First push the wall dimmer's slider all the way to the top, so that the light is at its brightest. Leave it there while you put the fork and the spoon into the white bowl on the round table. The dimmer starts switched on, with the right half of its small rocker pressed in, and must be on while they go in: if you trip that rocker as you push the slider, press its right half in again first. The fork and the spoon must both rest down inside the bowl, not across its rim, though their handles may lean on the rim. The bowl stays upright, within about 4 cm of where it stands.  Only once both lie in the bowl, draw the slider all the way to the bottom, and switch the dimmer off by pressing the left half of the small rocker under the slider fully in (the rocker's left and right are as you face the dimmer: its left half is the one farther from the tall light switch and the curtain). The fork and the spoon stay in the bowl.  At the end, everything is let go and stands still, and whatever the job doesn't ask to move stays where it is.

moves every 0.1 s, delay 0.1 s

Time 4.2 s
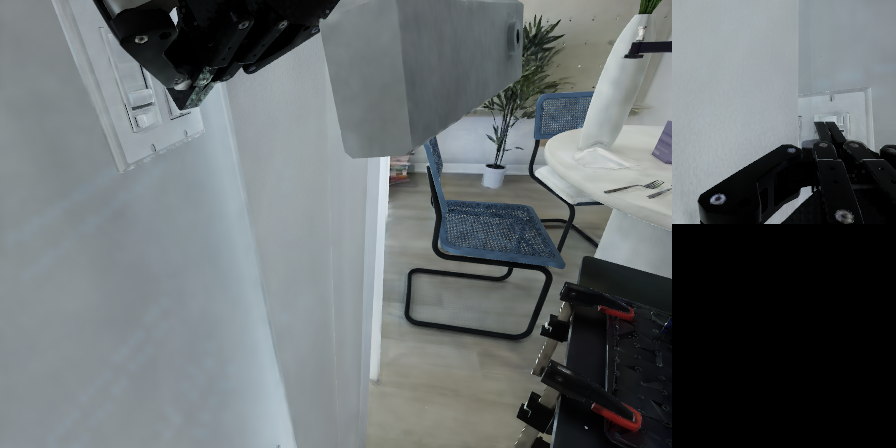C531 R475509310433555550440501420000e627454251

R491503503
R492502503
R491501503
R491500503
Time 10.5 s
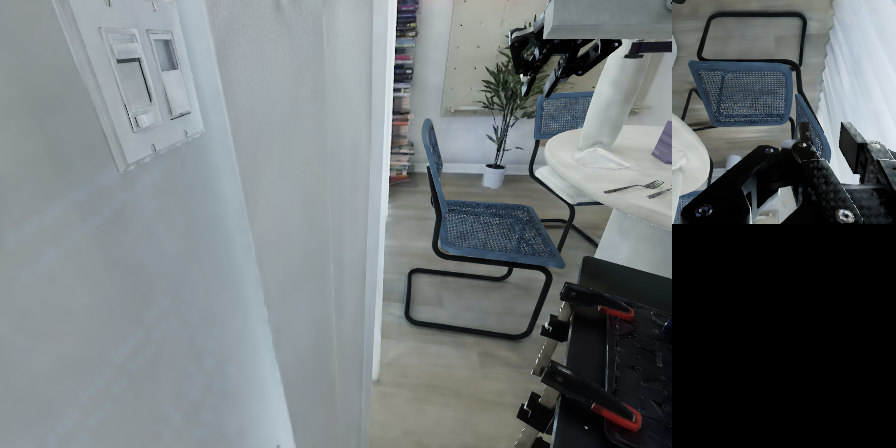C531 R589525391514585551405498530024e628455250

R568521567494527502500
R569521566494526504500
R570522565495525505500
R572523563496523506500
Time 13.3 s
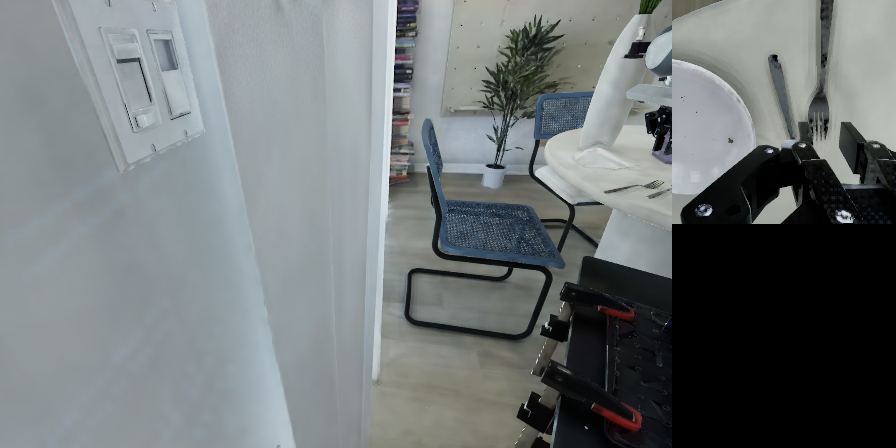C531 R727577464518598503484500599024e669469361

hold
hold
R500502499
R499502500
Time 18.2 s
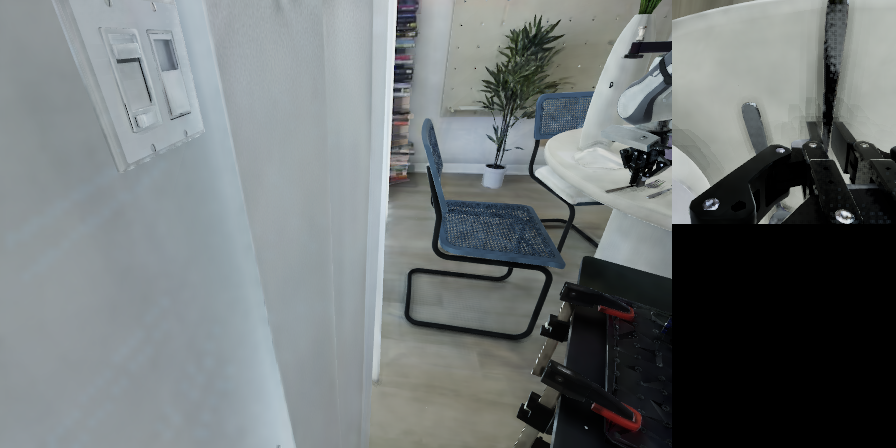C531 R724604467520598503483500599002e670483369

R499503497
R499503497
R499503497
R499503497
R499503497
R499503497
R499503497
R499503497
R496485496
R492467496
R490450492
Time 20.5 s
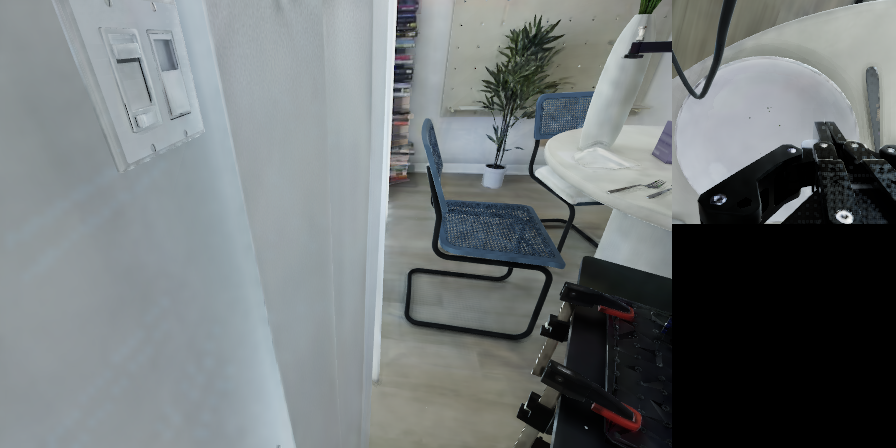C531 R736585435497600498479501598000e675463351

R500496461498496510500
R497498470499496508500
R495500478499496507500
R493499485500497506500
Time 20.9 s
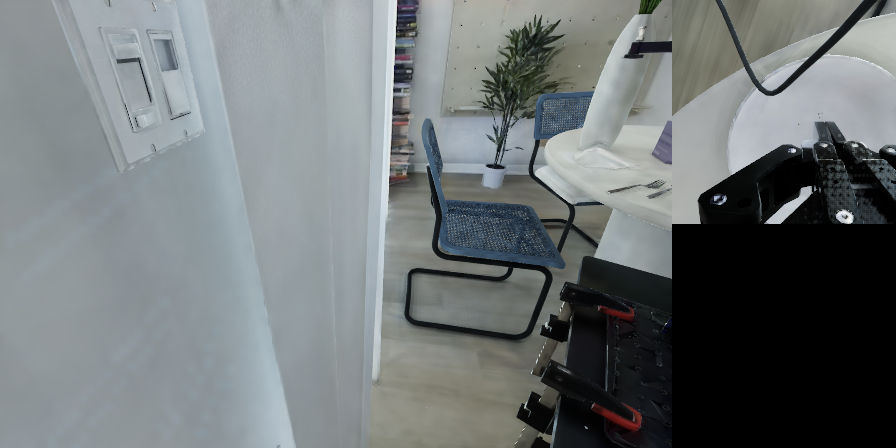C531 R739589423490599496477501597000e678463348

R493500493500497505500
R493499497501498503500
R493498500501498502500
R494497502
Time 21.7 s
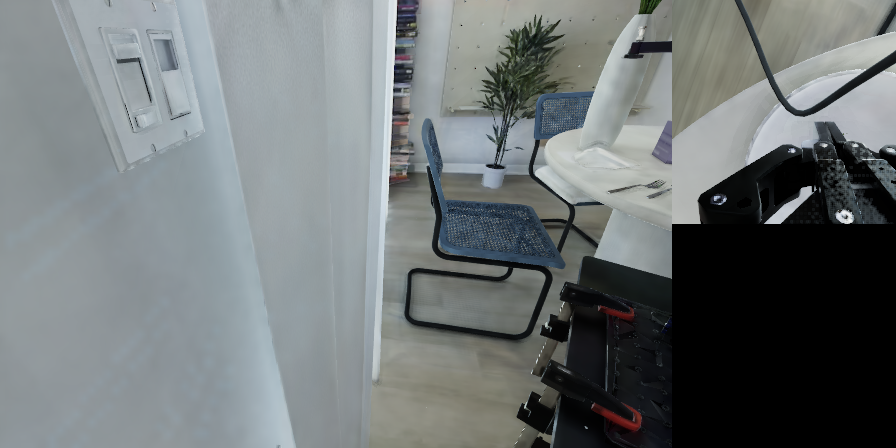C531 R738595420486599494476502597000e680465348

R499492505
R499490505
R500488505
R500487505
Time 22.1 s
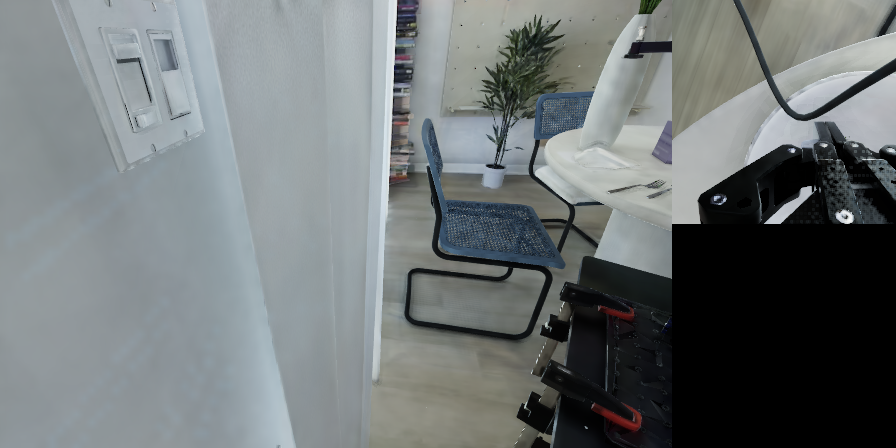C531 R737597420486599495476502597000e681465348

R500487505
R499488504
R499488503
R498491502
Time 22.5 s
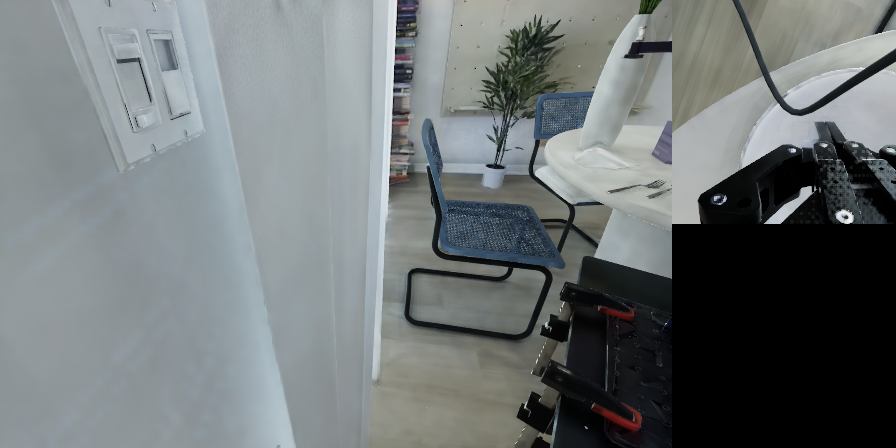C531 R738595421487599496475500597000e680465348

R497495500
R496498498
R496501497
R496502497
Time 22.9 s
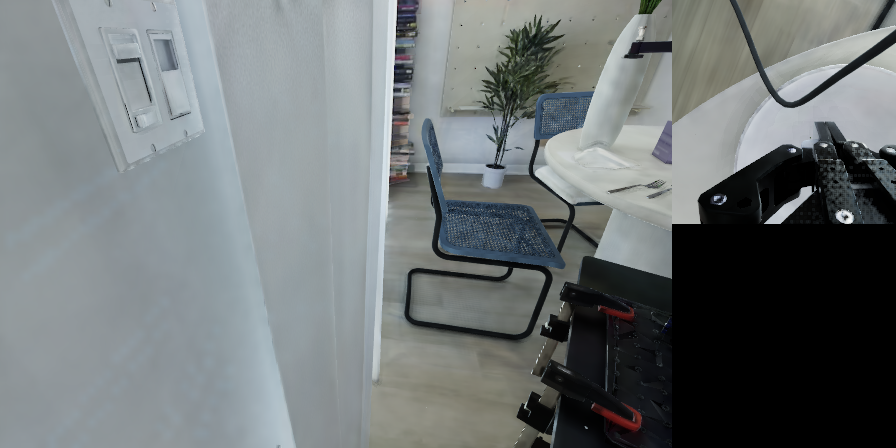C531 R738593422487599497475500597000e680464347

R498501497
R499500498
hold
hold
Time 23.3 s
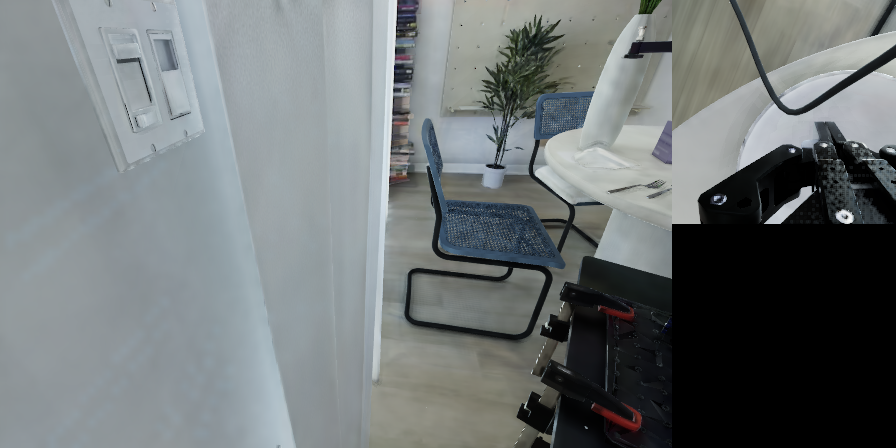C531 R737594421487599497475500597000e679463347

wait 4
R500481502
R501461505
R497455525501501496514
R493455545502502491507
R486471565502503487512
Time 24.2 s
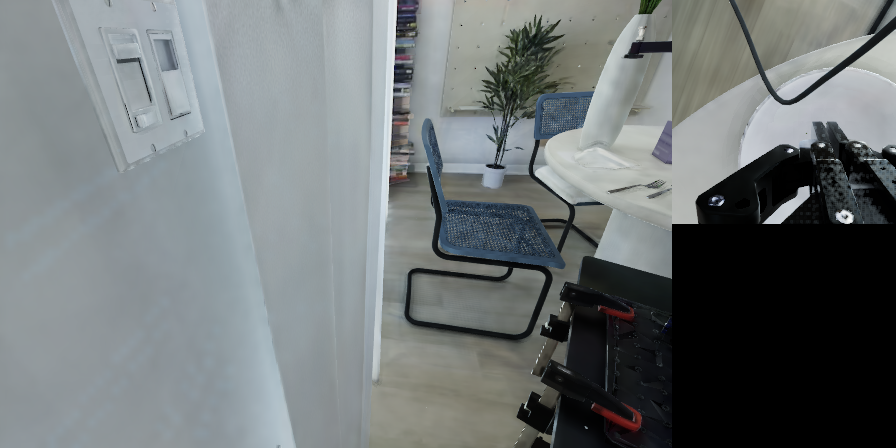C531 R737583425489599499475499597012e676461347

R481487575502504485500
R485500580501504483514
R490506582502504481508
R496510584503504480514
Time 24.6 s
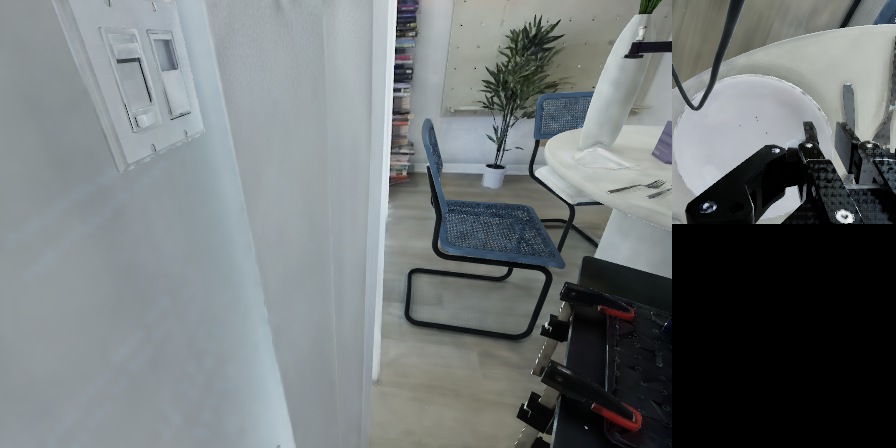C531 R728577443499600500477500597020e669460352

R499511587504504480508
R505512565503503485506
R510511544502502489500
R516510525502502492500
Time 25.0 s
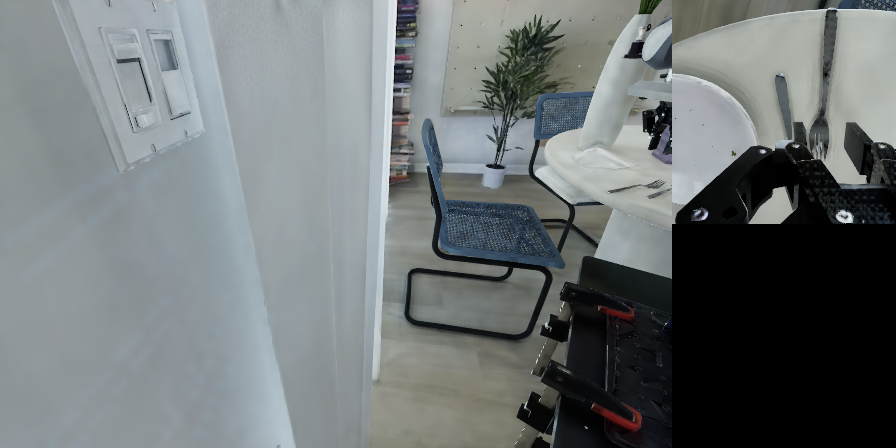C531 R722577464513599502480500598032e664466362

R519508515501502494500
R517506512501501495500
R513506512501501495500
R508506512501500496500
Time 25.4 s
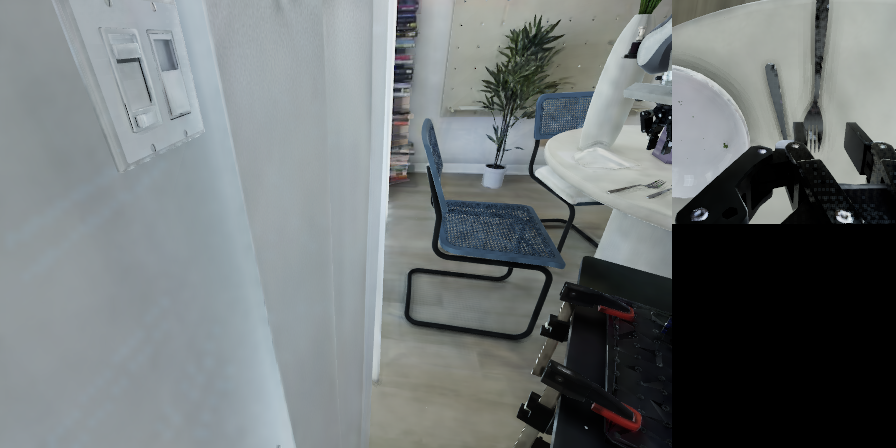C531 R726578465516599502482501598032e664469364

R504506510
R501504506
R500501503
hold
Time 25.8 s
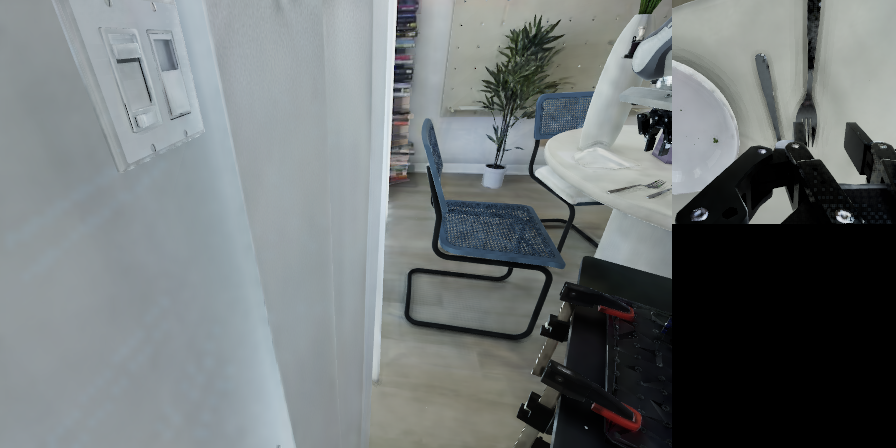C531 R727580468519598503481501598032e664472366

R500497498
R500497498
R499498497
R499498497
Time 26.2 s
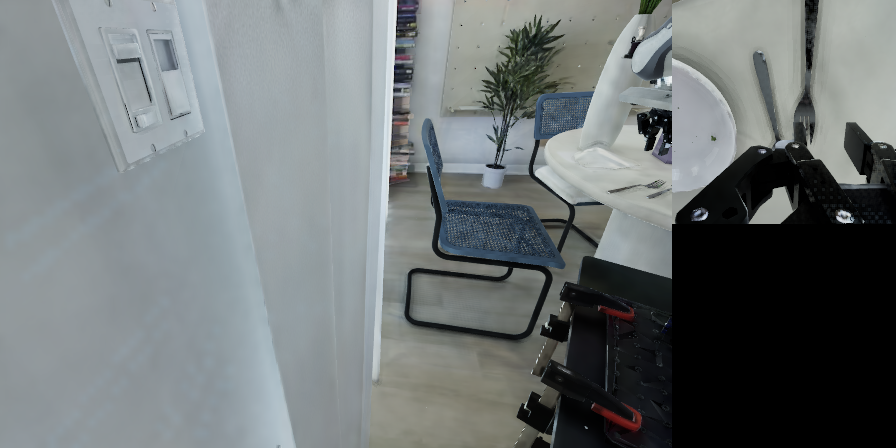C531 R727580468519598503482500598032e664472366

R498499497
R498499497
R498499497
R498499497
R495513496
R491528495
R490531496
R491541498
R495545500
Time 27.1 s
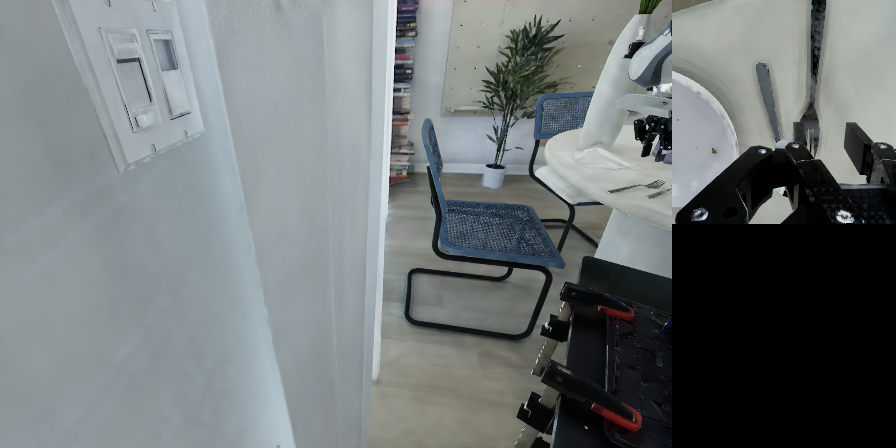C531 R725586466518598503481501598032e664473367

R498539501
R502538502
R504534504
R505530505
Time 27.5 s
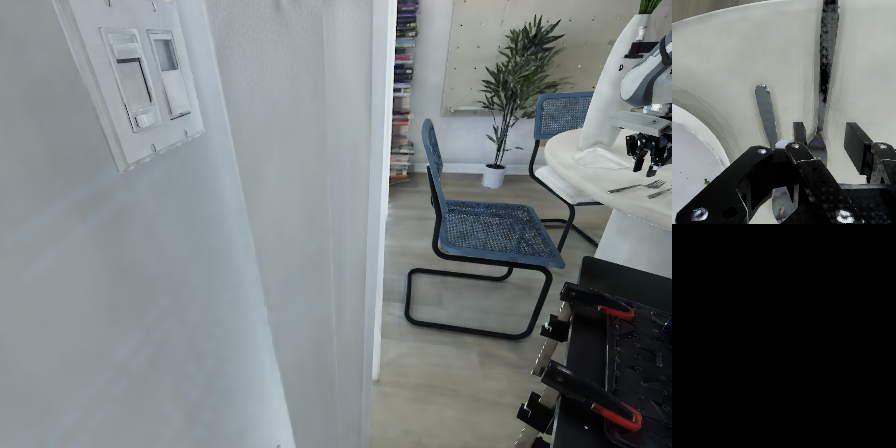C531 R724597465518598502481501598032e665477369

R505526506
R505523508
R505519509
R505517510
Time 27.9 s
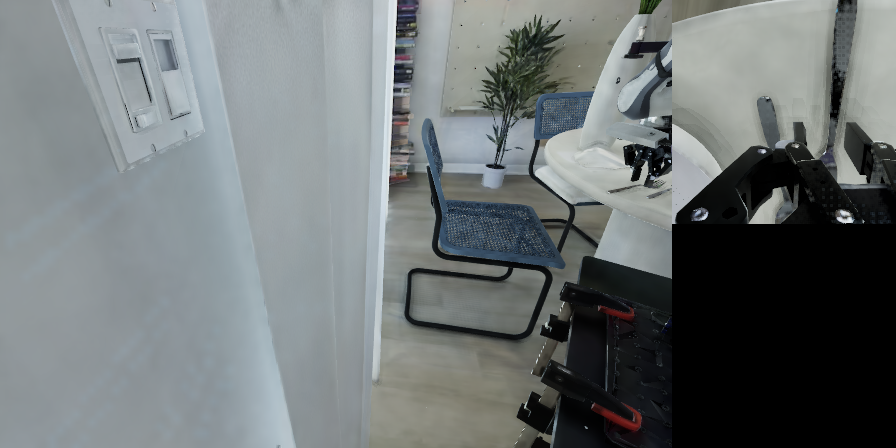C531 R725603465519598502480501598032e665480371

R505516510
R505515509
R504515509
R504515509
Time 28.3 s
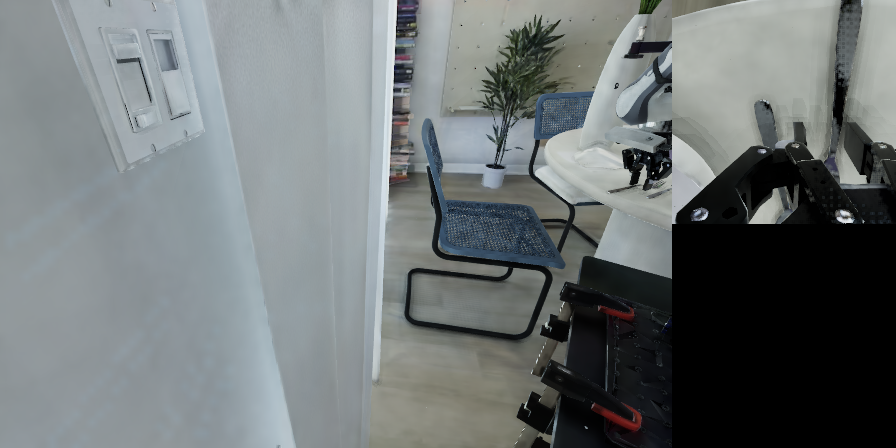C531 R725605465519598502480502598032e666482372

R503513509
R503510508
R502508508
R502507508
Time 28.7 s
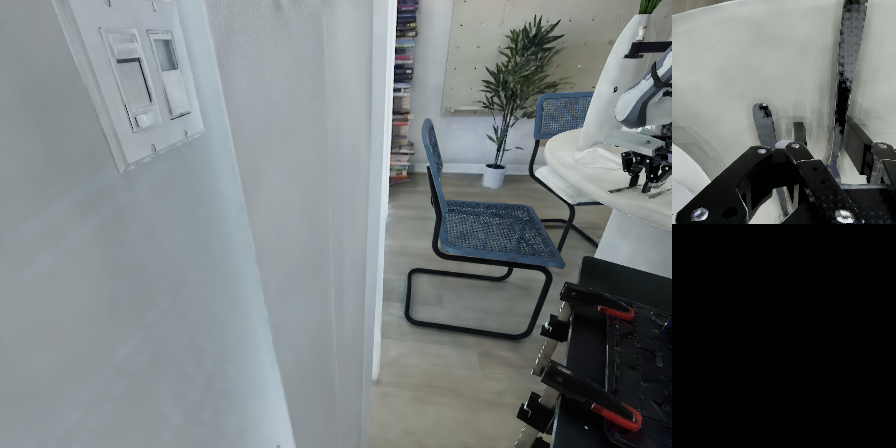C531 R726607465519598502480502598032e666484372

R502506508
R502507508
R501507507
R500506504
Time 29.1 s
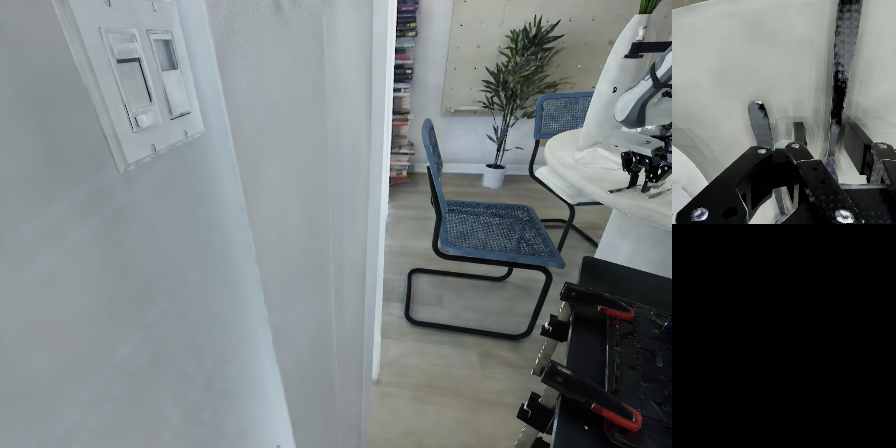C531 R726607467519598503481501598032e666485373

R499506502
R499506499
R499506498
R499506497
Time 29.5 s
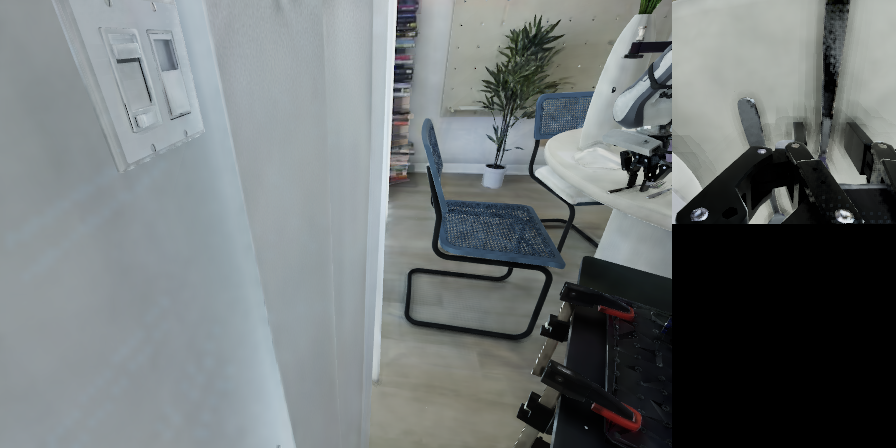C531 R726607468519598504481500598032e666486373

R499506497
R499506497
R499506497
R499506497
R498506497
R498503497499500501483
R498500497499500501483
R498499497499500501472
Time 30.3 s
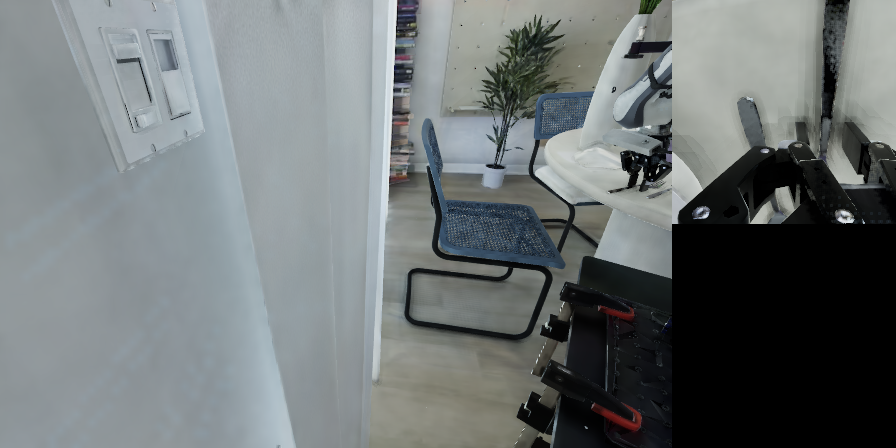C531 R727607468520598504482500598018e666486373

R496496495499499501482
R496497495499499501486
R496497495499499501488
R496497495499499501488
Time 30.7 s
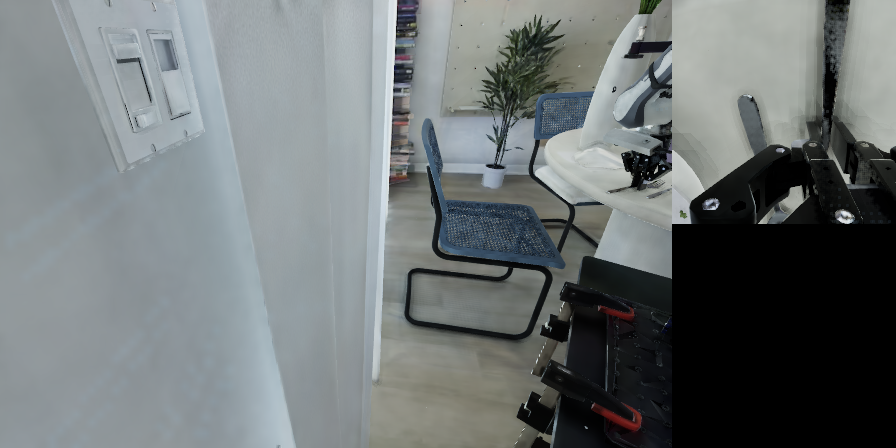C531 R727607468520598504482500598012e666485373

R496497495499499501488
R496497495
R496497495
R496497495
R496497495
R493479494
R489461494
R488444492
R489431489
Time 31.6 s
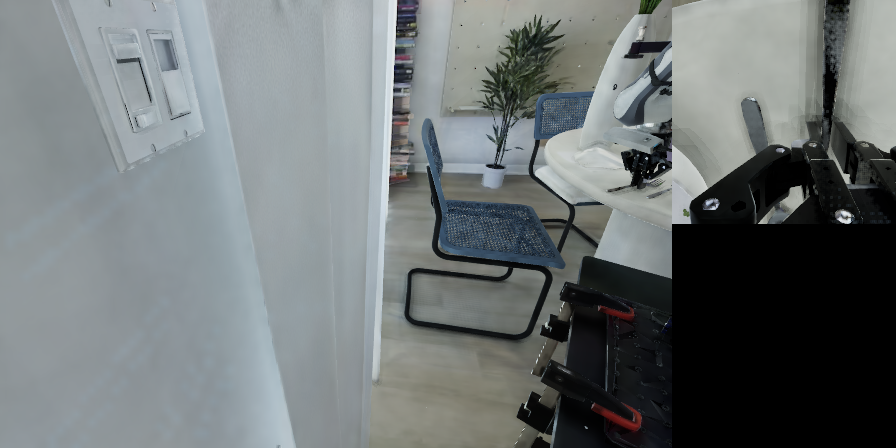C531 R725602467519598504481500598012e665481371

R498432472499501504490
R506438455498502508490
R513453445497502510490
R517465442498502510490
